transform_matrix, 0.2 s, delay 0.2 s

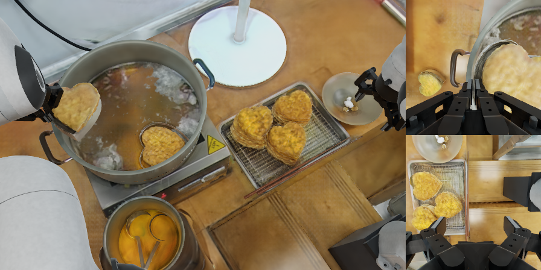R 322 -372 426, -4 -1 -100, -100 1 4, 85. L 706 299 430, 3 4 -100, 12 -99 -3, 3. Camera 196 171 1182, 34 -20 -92, -51 -86 0
right matrix: -0.011 -0.999 -0.037 0.322 -1.000 0.011 -0.008 -0.372 0.009 0.037 -0.999 0.426; gripper: 0.085
left matrix: 0.992 0.123 0.031 0.706 0.122 -0.992 0.036 0.299 0.035 -0.032 -0.999 0.430; gripper: 0.003

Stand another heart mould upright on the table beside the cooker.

left matrix: 0.926 0.374 0.044 0.683 0.374 -0.927 0.017 0.356 0.047 0.000 -0.999 0.427; gripper: 0.000
